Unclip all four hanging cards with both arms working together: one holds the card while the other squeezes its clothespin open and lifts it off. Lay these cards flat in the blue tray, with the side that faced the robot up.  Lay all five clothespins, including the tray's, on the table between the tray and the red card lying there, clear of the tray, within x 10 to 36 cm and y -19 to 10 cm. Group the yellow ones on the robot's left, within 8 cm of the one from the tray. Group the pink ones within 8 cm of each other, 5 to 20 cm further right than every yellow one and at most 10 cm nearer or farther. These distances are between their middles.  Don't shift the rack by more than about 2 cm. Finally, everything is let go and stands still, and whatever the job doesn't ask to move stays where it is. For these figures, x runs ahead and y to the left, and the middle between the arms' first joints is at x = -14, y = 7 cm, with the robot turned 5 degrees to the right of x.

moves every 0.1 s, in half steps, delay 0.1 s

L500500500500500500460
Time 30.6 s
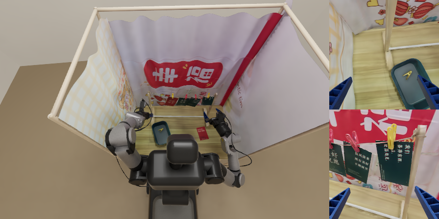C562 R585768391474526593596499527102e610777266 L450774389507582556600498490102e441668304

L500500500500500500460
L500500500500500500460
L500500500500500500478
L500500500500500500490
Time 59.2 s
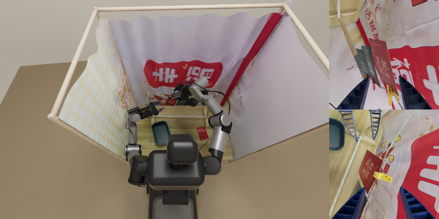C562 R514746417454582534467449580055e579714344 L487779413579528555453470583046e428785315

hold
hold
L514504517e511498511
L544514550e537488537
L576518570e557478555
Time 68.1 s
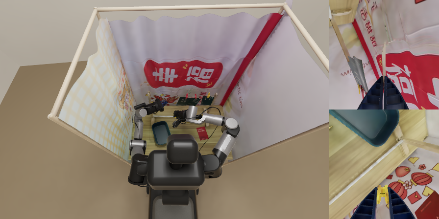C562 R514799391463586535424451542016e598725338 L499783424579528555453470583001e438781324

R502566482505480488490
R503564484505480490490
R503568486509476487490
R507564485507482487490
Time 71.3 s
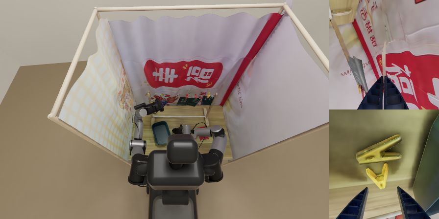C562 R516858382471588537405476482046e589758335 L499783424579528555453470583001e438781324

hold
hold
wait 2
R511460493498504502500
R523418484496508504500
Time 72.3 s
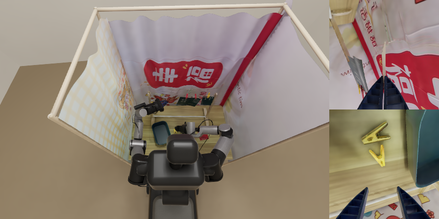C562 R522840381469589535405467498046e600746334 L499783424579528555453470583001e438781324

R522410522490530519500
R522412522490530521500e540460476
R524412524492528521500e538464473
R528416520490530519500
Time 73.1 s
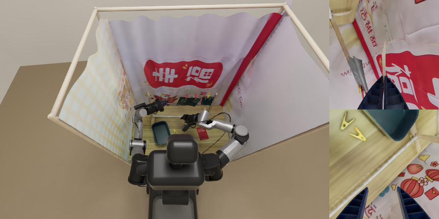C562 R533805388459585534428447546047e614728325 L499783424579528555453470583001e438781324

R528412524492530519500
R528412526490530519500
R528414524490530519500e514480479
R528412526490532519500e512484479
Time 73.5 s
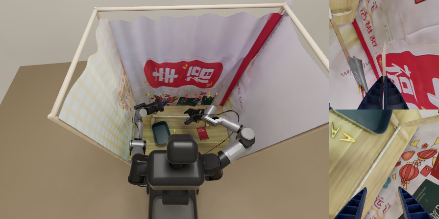C562 R539788391455582535449444565050e618721320 L499783424579528555453470583001e438781324

R526416526490528519500
R525416532491526517500
R520414540493524515500
R514414547495520512500
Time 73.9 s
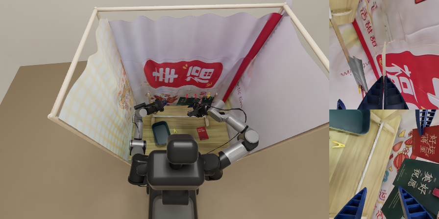C562 R544771396452579538471445578050e618717318 L499783424579528555453470583001e438781324

R505414556495514510500
R499414562497510508500
R494414573501506506500
R491416579
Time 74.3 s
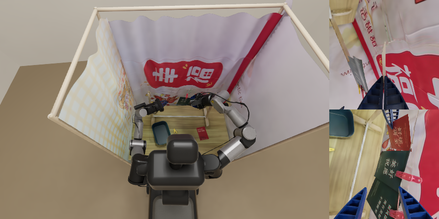C562 R546755408451578539482447583050e613714324 L499783424579528555453470583001e438781324

R490448547
R493480515
hold
hold
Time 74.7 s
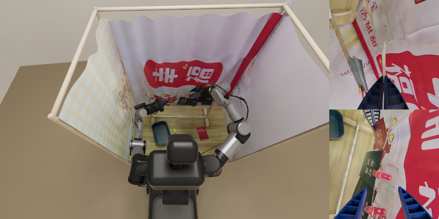C562 R545746415450577540483446582050e606712331 L499783424579528555453470583001e438781324

hold
L502504500496502500499e500496504
L504514496486504505499e501484516
L503524492473508510499e501470530
L499532488461510515499e502454544
L488532481451508518499e502442550
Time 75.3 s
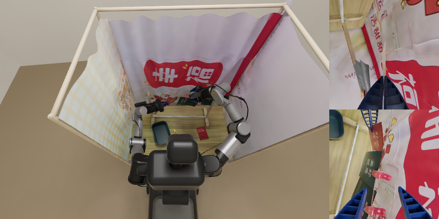C562 R545746415450577540483446582050e606712331 L500787422579540546458481589001e438777328

L476526472446504521499e504432550
L463516467442500523499e504426548
L457502462444496525499e506422544
L452488458450494524499e505428536
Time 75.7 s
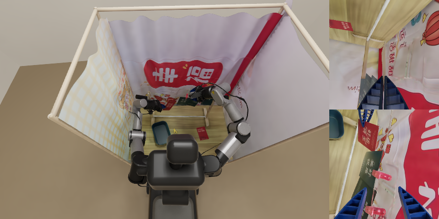C562 R545746415450577540483446582050e606712331 L493794415572566521460514591001e439763337

L454482460458494520499e506436528
L463482467467494515499e506448520
L478486482481494510499e503468512
L492492495492498505499e500486504
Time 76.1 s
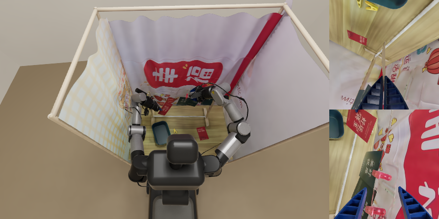C562 R545746415450577540483446582050e606712331 L485791407562579503453533582001e440752343

hold
hold
hold
hold
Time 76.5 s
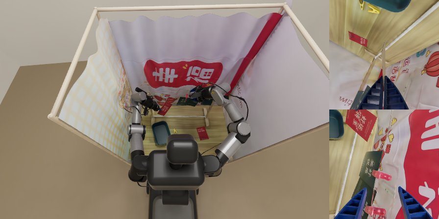C562 R545746415450577540483446582050e606712331 L484791407560580502452535581001e440750343

L500504498502502502499e500504498
L499516494505510508499e502506498
L499538486510520517499e506508499
L500554480514532525499e510514497
L500566476517542531499e514516497
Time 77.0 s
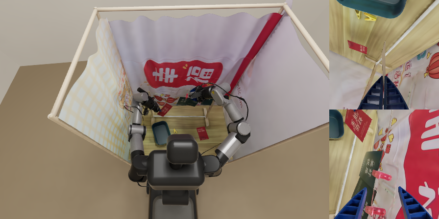C562 R545746415450577540483446582050e606712331 L484795405554584500459526588001e440752343

L495574470517550535499e516516497
L495580464517560537499e516520497
L493586460515568539499e518522494
L490588457511574539499e520524494
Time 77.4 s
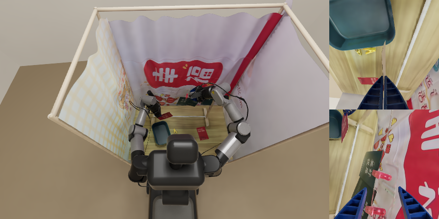C562 R545746415450577540483446582050e606712331 L483810399529595495495506600001e443755342

L490586453509578537499e519526492
L490582451505580536499e515528489
L488578449501580534499e515528489
L488570451499580532499e513526489
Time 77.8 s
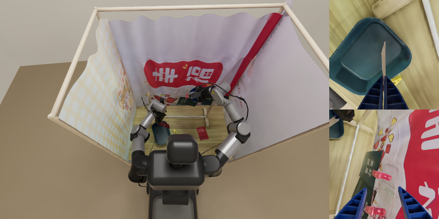C562 R545746415450577540483446582050e606712331 L481827389499600493550506586001e447760340

L488564453496576528499e511526489
L488556457494568527499e511524489
L489548461492558523499e509520489
L493538466491548517499e507516491
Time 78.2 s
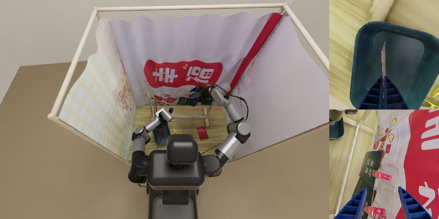C562 R545746415450577540483446582050e606712331 L478839380476597497585523548001e449765338

L494528474495536512499e503512494
L497518484497520506499e502508496
L499508494498508502499e502504498
hold
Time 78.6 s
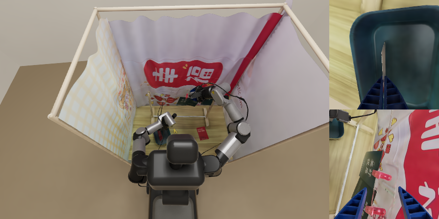C562 R545746415450577540483446582050e606712331 L477844376468595500591531527001e450767337

hold
hold
hold
L500502500500500500540
L500502500500500500540
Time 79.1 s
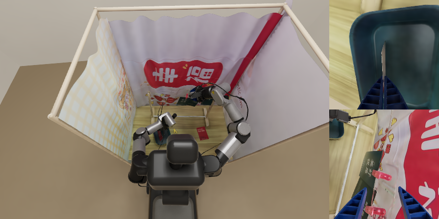C562 R545746415450577540483446582050e606712331 L477844376468595500591531527007e450767337

L500500500500500500533
L500500500500500500514
hold
hold
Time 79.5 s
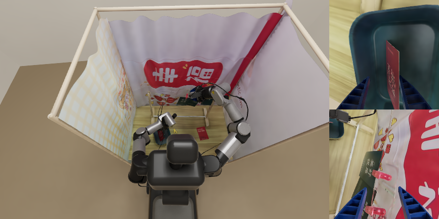C562 R545746415450577540483446582050e606712331 L477844376468595500591531527045e450767337

hold
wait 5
L518490504e515484509
L549468514e544456524
L556458521e550446526
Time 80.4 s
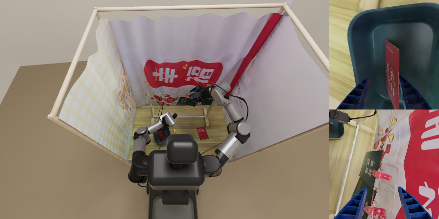C562 R545746415450577540483446582050e606712331 L480843376468595499591531527046e452766338

L527472516e527468514
L503492506
hold
hold
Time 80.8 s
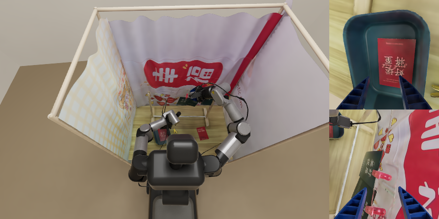C562 R545746415450577540483446582050e606712331 L485839378468595500591531527046e457760341

hold
L506500499500496496500e500500500
L527504492497492486500e496504498
L555506485493486470500e492510497
L580502479490478457500e485516493
L601490481487470447500e483520491
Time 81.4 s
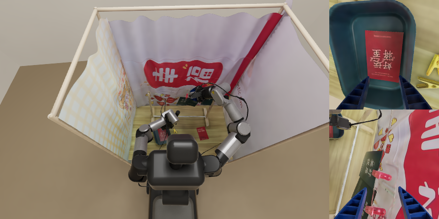C562 R545746415450577540483446582050e606712331 L493840376483598495593518533046e456761340

L614474490485464439500e481524490
L615452504484456433500e475526486
L608426523484450429500e470528482
L592402546484448427500e468530481
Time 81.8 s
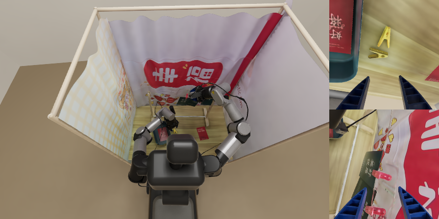C562 R545746415450577540483446582050e606712331 L517832375532594487579482559046e452766338

L566384569484444425500e466530479
L531374586484442427500e464530475
L494372599486442433500e466530475
L467374603487446437500e468528475
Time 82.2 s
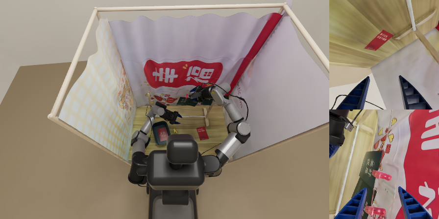C562 R545746415450577540483446582050e606712331 L529807390578562501532460586046e445772333

L442384597489450443500e470524476
L425402587490454451500e474522476
L424422571493464460500e478518478
L436444552495474470500e485512485
